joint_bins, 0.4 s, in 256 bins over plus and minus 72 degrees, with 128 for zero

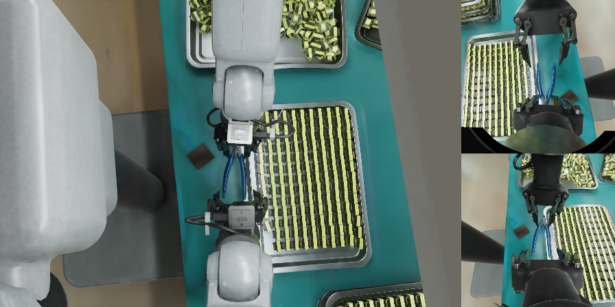R joints 43 37 -117 126 62 -22 -5, 275 -75 101, 3 46 -89, 100 -8 -1, 71. L joints 136 77 -65 -114 -79 25 1, 285 5 83, -4 -26 -97, -99 16 0, 32. Camera 255 -144 1098, 2 15 -99, 99 -11 0

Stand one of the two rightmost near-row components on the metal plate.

135 146 122 108 110 130 100 205 120 123 142 132 165 109 154 14
